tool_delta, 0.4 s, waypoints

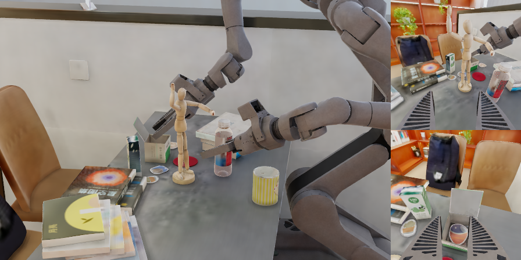R -134 733 1789, -74 68 -2, -6 -3 100, 63. L 63 660 1472, -63 50 59, 68 -1 73, 99. Camera 845, 0 38 93, 100 0 0

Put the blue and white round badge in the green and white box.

R511441500529490468499 L500500500500500500501
